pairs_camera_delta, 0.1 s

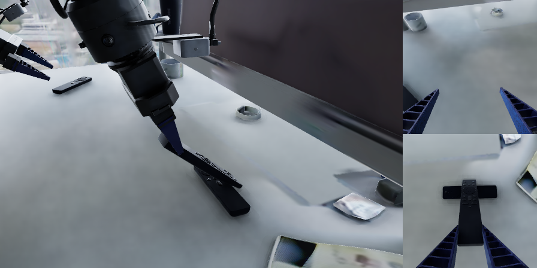R -40 13 525, 41 73 55, 40 40 -83, 38. L -383 -159 862, 79 39 47, 30 43 -85, 103. Camera 348, 1 -90 -43

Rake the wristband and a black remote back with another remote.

R: position x=+2 y=-20 z=-7 rotation rx=+0.1 ry=-0.6 rz=-0.3 grip=-38
